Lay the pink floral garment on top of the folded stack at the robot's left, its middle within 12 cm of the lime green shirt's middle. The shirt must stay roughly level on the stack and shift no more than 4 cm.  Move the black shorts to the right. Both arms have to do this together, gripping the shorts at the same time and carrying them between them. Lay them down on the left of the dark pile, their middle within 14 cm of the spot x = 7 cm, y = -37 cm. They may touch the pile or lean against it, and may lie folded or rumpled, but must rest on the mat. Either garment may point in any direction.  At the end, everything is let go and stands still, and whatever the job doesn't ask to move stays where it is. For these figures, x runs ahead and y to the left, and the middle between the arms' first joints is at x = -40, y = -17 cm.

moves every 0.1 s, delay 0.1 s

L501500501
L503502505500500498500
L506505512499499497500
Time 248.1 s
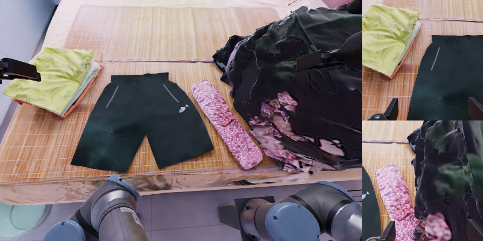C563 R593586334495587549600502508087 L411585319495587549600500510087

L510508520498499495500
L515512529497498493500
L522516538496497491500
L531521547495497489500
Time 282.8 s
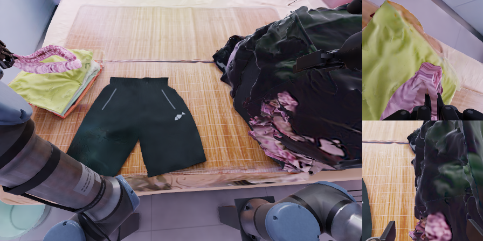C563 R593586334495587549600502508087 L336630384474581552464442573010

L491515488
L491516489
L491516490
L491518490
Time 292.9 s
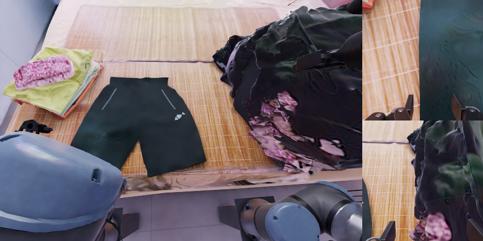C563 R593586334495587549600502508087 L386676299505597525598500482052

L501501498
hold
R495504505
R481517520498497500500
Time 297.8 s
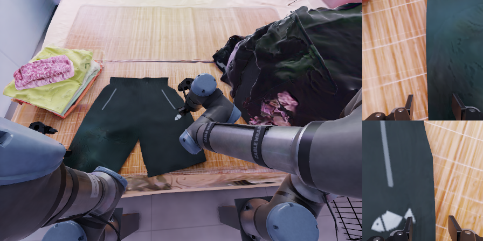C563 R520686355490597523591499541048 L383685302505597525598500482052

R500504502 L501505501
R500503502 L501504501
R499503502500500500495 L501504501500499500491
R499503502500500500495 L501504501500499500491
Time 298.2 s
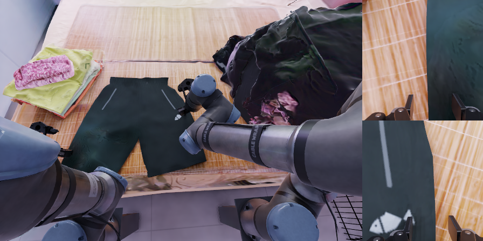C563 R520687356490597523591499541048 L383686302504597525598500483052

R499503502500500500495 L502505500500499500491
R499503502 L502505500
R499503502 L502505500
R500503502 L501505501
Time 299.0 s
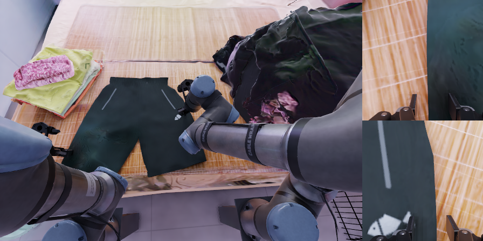C563 R519688356490597523591500541043 L383688303504597525599500483043

hold
R502501500500500500470 L500500500500500500468
R502501500500501499486 L500500500500500500483
R502501500500500499490 L501500499500500500491
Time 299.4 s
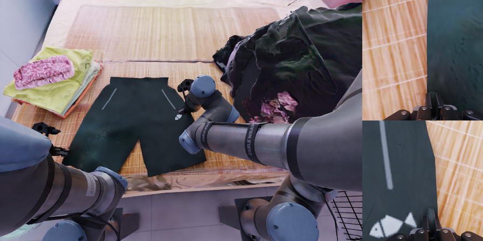C563 R519688356489597523591500541009 L383688303504597525599500483009

R502500500500500499490 L501500499500500500490
R501500500500500499490 L501500499500500500490
hold
hold
hold
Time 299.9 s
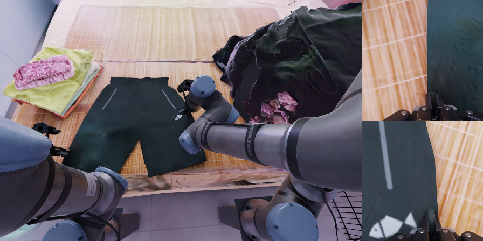C563 R519688356490597523591499541009 L383688302504597525599500483009

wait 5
R501491500500502499490 L508487501
R501482500500504497490 L517474502
R513467504499506495490 L537461503499498498490
R523454507499508493491 L555451505498496495490
R537444512499509492491 L570447505497495493490
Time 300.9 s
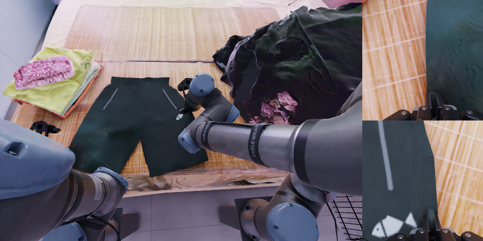C563 R521684357495597523593496537009 L388682303504597525599500484009

R533454510499507494491 L560459504497495493491
R543451513500508493491 L561456504497495494491
R549449515500509493491 L564455504496494494491
R557444517500510492491 L571450504496493493491
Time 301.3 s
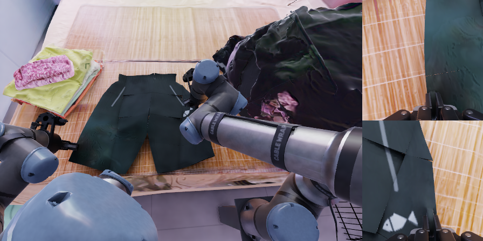C563 R530672359502597522595491531009 L404671304509597523599494488009

R563439519499511491491 L578446505496493492491
R550452515499508493490 L561457503496494494491
R552450515499509492490 L563456503496494493491
R553449516499509492490 L565454503496494493491
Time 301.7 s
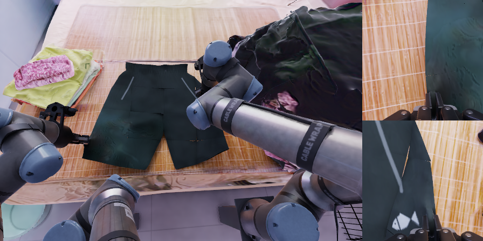C563 R543660363510597521596485524010 L420659305513597520599487494009

R559444518500510491490 L572449504496493493491
R547454514500508493490 L557459503497495494491
R548452514500508493490 L561457503497494494491
R548449514500508493490 L564455504497494493491
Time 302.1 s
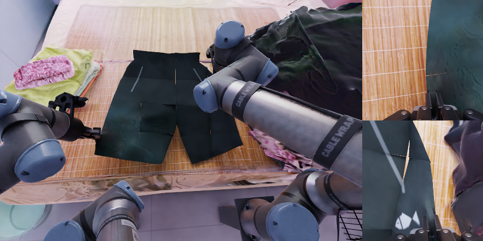C563 R555648367519596519596478517010 L436649306518597518598482500009

R552444515499509492490 L571450504496493493491
R541454512500508493490 L557459504497495494491
R544452512499508492490 L561457503497494494491
R532465509500506495490 L544469502497496496491
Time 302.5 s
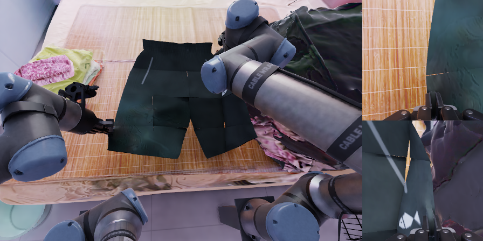C563 R566637370526595517595472511010 L451638308522596517597476505009

R523474506500504496490 L531478502498497497491
R514484504500503498490 L518487501
R508490502 L509493501
R505494501 L505497501
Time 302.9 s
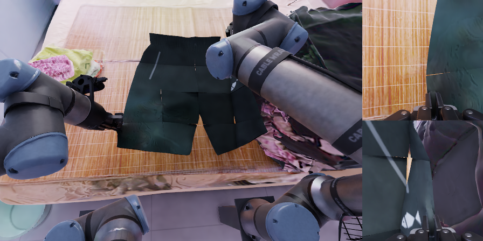C563 R571631372529594516595469508010 L458633308524596516596474508009

R503496501 L502498501
R502497501
R502498501
R502498501
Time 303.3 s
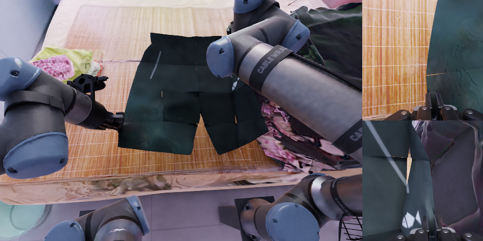C563 R571631372529594516595469508010 L458633308524596516596474508009

R502498501
R502498501
R502498501
R501498501
R501498501
R501498501
R501498501
R501498501
R501498501
R501498501
R502498501
R502498501
R501498501
R501498501
R501498501
R501499501
R502499501
R502499501
R502499501
R501499501
R501499501
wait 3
R501500500 L503506500500500499491
R502500500501500499490 L505511500500500497491
R502501501501500498490 L507517500500500496491
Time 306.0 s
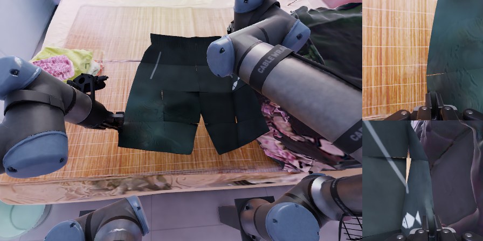C563 R572631372529594516595469507010 L459633308525596516596474508009

R502502500 L509521500500500495491
R502502500500500497490 L509523500501500495491
R501503500 L509523500501500495491
R501503500 L508520500501500495491
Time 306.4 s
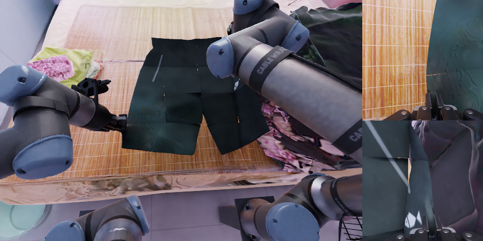C563 R572631372531594517594467507010 L461638308529594516595470508009

R501503500500500497490 L508520500501500495491
R501503500 L508520501500500495491
R501503500 L508521501500500495491
R501504500500500497490 L509522501500500495491
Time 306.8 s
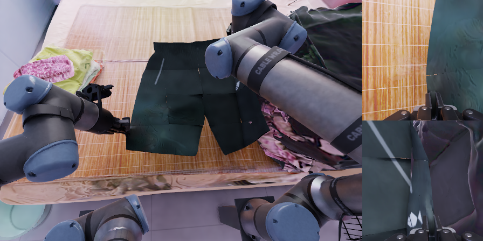C563 R573631373533593517594465507010 L463642309533593516594466508009

R501504500 L509523500500500495491
R501504500500500497490 L509524500501500494491
R501504499 L508520500501500495491
R501504499 L508520500501500495491
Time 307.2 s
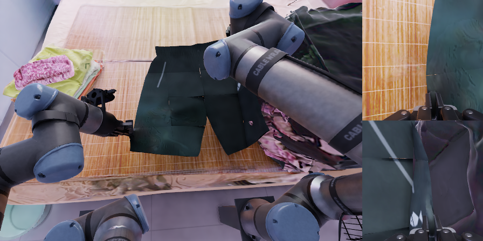C563 R573632373535592517593463506010 L465648309537592516592462508009

R501504499500499497490 L508520500501500495491
R501504500 L509521501500500495491
R501503500500499497490 L509522501500500495491
R501503500 L510523501500500495491
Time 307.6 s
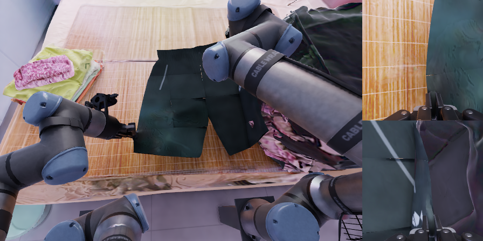C563 R574633373537591517592462507010 L467652309540590517590458508009

R501503500500500497490 L510524500501500494491
R500503500 L508520500501500495491
R500504499 L508520500501500495491
R500504499500500497490 L508520500501500495491
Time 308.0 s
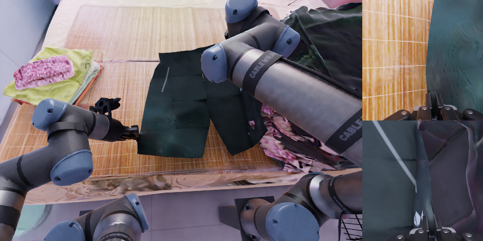C563 R574633373539591517591460507010 L469657309544588517589454508009

R501504499 L509521500500500495491
R501504500 L510522500500500495491
R501504500500500497490 L510523500500500495491
R501504500 L510523500501500494491
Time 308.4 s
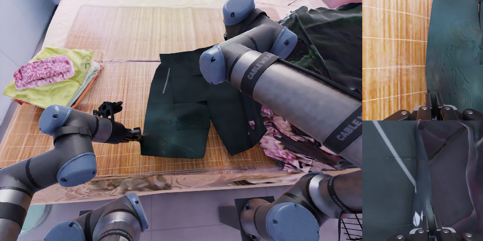C563 R575634373540590518591458507010 L471662309548586518587451508009

R501503500 L508520500501500495491
R499500500500500497490 L512517500501501495490
R497497499 L515514500501501495490
R496495499 L519512501500500495491
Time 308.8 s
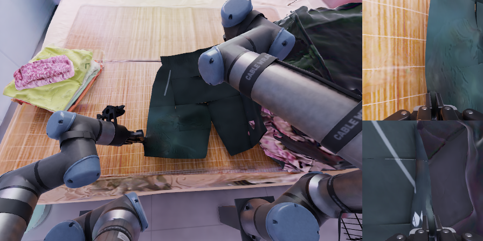C563 R575635373542589517590456506010 L473667309551584518584447507009

R494492500500500498490 L521511501500500494491
R493491500500500498490 L523511501500500494491
R493491500500500497490 L523511501500500494491
R493491500 L523510501501500494491
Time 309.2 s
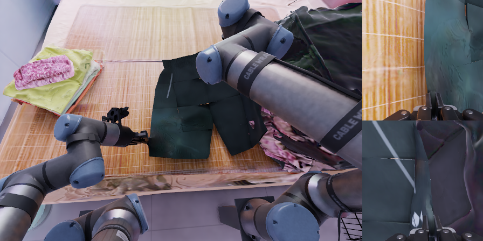C563 R574633373544588517589454506010 L478670310555581518582443507009

R493491500 L523510500501500494491
R493491499500499498490 L523510500501500494491
R493491499500499498490 L524510500500500494491
R493491499500499497490 L524511500500500494491
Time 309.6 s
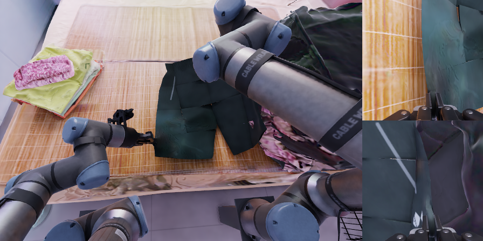C563 R572631373546587518588453506010 L484672310559579519579439507009

R493490499 L524511501500500494491
R493490500501500497490 L524511501500500494491
R493491500 L523510501501500494490
R488495499 L520508500501500495490
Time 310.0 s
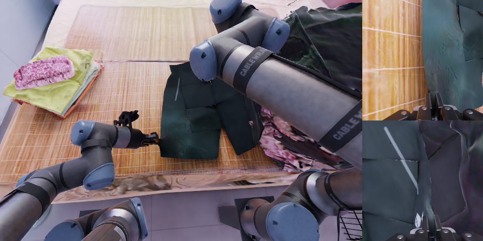C563 R571628373548586518587451506010 L489674311563576519576435507009

R484498499500500498490 L517507500501501496490
R480502499 L515506500500501497490
R477504498 L513505500
R475505498500500498490 L513504500500500498490
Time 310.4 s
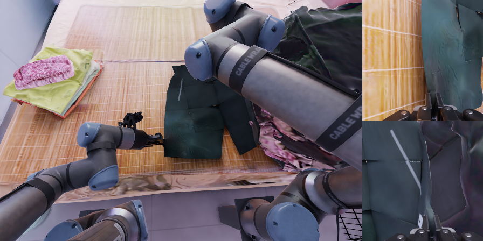C563 R568628372549585518586449506009 L493676311565574519574433506009

R475505498 L512504500
R474506498 L512504500500500498490
R476506498 L511504500
R476506498500500498491 L511503500500500498490
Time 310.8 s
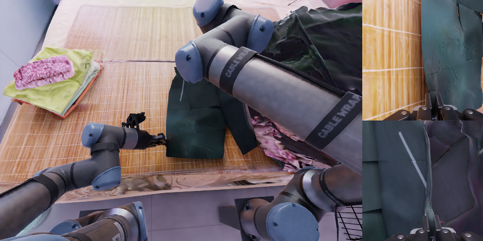C563 R562629372550585518585448506009 L496677311566573519573432506009

R476506498 L511503500
R475506498 L511503500501500498491
R475506498 L511504500
R475506498500500498491 L511504500501500498491
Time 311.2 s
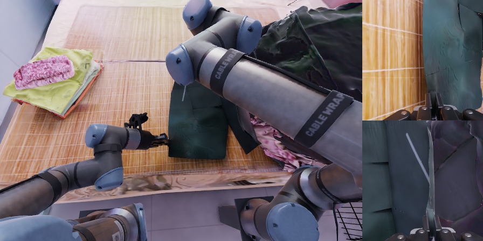C563 R556631372551584519585447506009 L498678311567572519572431506009

R475506498 L511504500
R474506497 L512504500500500498491
R476506498 L511503500
R476507497499499498491 L508502500
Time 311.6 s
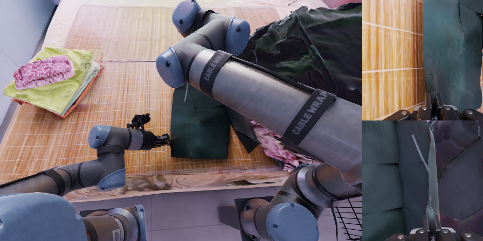C563 R551632371552583519584446505009 L501679312568571519571430506009

R477509498 L506501500
R477510497 L503500500
R477511498 L502500500
R477512497500500499491
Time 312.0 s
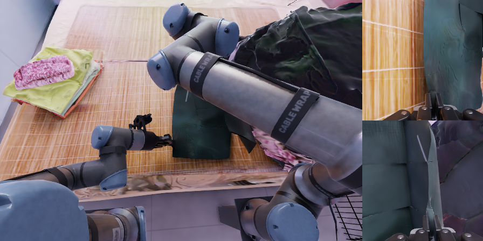C563 R546634371553583519583445506009 L502679312568571519571430506009

R476512498
R478511498
R479512498500500498491
R479513498
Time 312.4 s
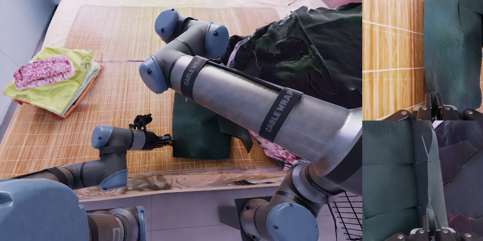C563 R541637371554582519583444506009 L502679312568570519571430506009

R479514497
R479515498
R479515498
R479515498500500499491
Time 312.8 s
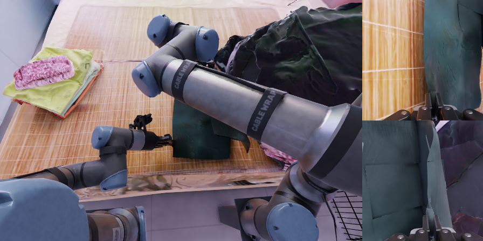C563 R536640370555581519582443506009 L502679312568570519571430506009

R480514498
R481515498500500498491
R481515498
R482517498
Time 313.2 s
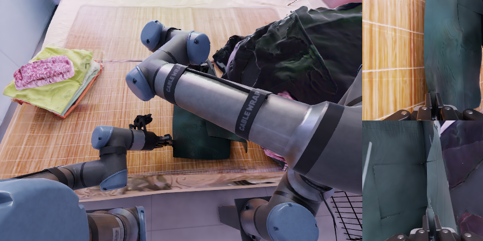C563 R532644370556581519581442505009 L502679312568570519571430506009

R482517498
R482518498
R481518498500500499491
R482517498
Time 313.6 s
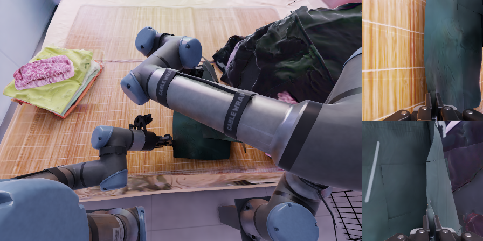C563 R528648370557580519581441505009 L502679311568570519571430506009

R483517498499500498491
R484518498
R484519498
R484520497
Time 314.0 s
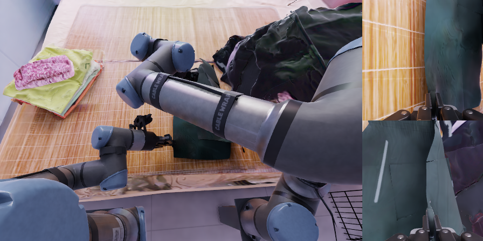C563 R524652369558579519580440505009 L502679311568570519571430506009

R484520498500500499491
R485520498
R486518498
R489514498
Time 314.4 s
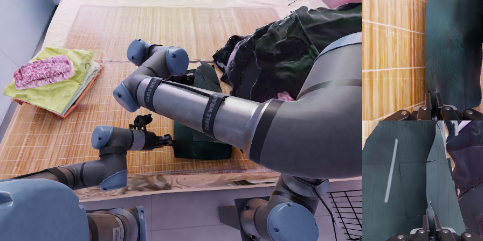C563 R521656369559579519580440505009 L502679311568570519571430506009

R490513498500499499491
R491513498
R492513498
R492513499
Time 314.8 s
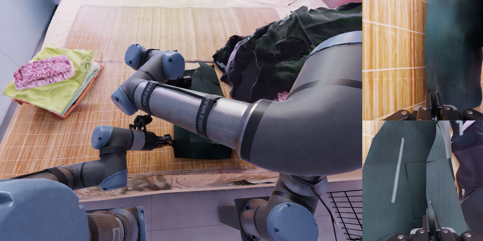C563 R518659369559579519579439505009 L502679311568570519571430506009

R493512499500500499491
R494512499
R495511498
R495509499
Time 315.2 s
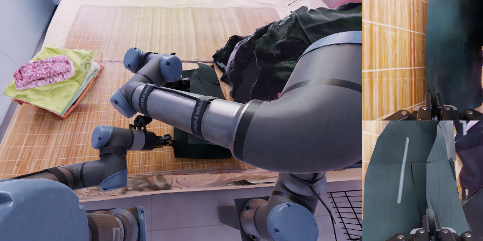C563 R517662369559578519579439505009 L502679311568570519571430506009

R495508499
R495507499
R495507499
R495506499499500499491
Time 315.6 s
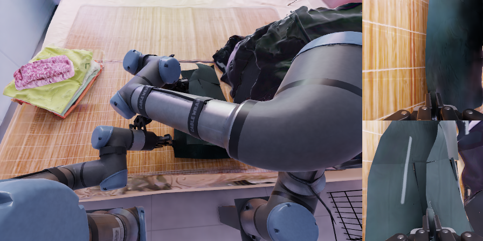C563 R516664369560578519579439505009 L502679312568570519571430506009

R496506498
R496505498
R497505498
R497505498
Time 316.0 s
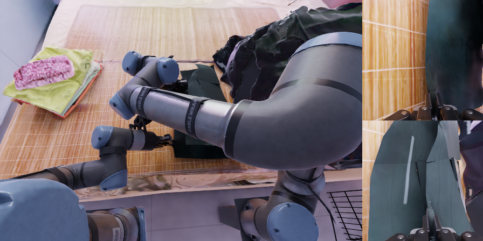C563 R516665369560578519578438505009 L502679312568570519571430506009

R497505498
R497505499
R496505499
R496504499
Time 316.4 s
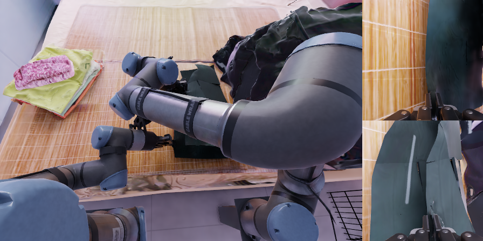C563 R515666369560577519578438505009 L502679312568570519571430506009

R496504499
R497504499
R497504499
R497504498
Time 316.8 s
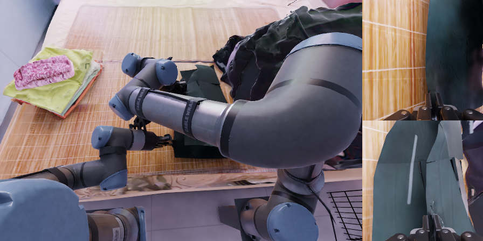C563 R515667369560577519578438505009 L502679312568570519571430506009

R497503498
R498502498
R498502498
R499501499
R499501499
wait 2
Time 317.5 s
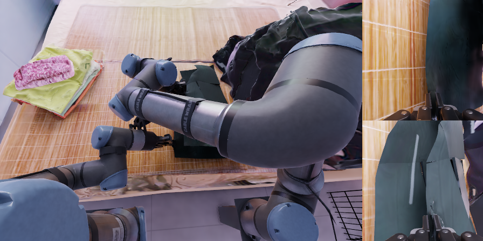C563 R514668369560578519578438505009 L502679312568570519571430506009

R499499499500500499540
R500497499500500499540
R501491500500500499540
R502485500501500500540
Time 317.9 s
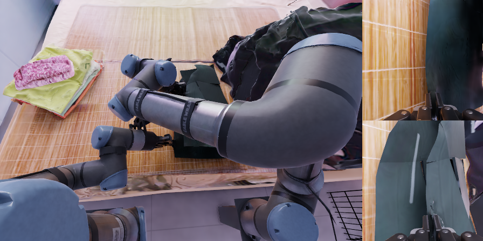C563 R514667368561577519578437506020 L502679312568570519571430506009

R503480501501500500532
R502481501501500501517
R505480501501500502500 L500500500500500499540
R508480500500500503500 L500499500500500499540
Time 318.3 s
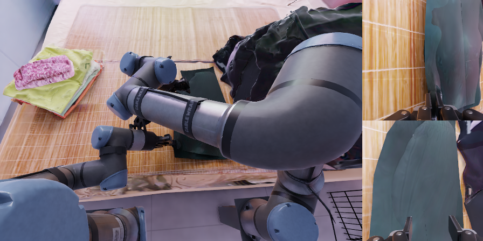C563 R515664368561577519578437506051 L502679312568570519571430506009

R512480499500500505500 L500499500500500499540
R515480498500500505500 L500499499500500500540
R516480498500500506500 L500499499500500500534
R516480498500500506500 L499498500500500500519
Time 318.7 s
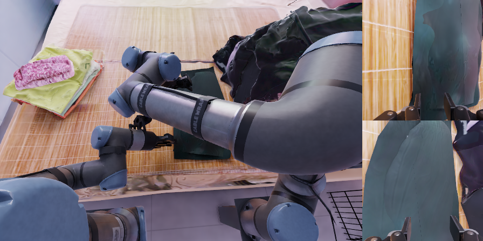C563 R517659368558579519580440506052 L502679312569570519570429506048

R516479498500500506500
R515481498500500506500
R515481498500500506500 L498497500
R515481498500500506500 L497495500
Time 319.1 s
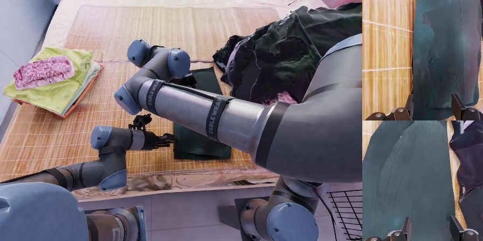C563 R521655367554582519583444506052 L502679311569570519570429506052

R516481498500500506500 L496493500
R516480498500500506500 L495491500
R517480498500500506500 L494491501
R517479498499500506500 L494490501
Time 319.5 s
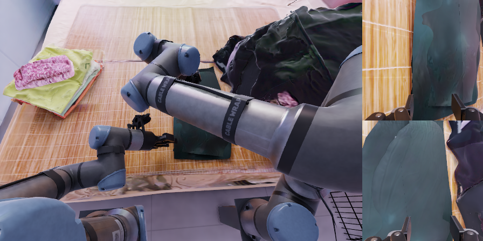C563 R524650367550585518585448507052 L501677311569570519570429506052

R517479498499500506500 L494490501
R515481498500500506500 L494491501
R525468496500500510500 L486482498
R536455494499500514500 L478473496
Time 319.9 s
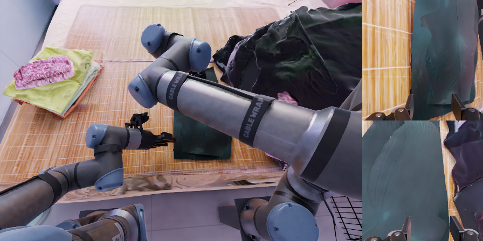C563 R528646366546587518588452507052 L500675311569570519570429506052

R536456494499500514500 L477472495
R532460494499500512500 L479475495
R526468495500500510500 L483479496
R521474496500500508500 L486483496
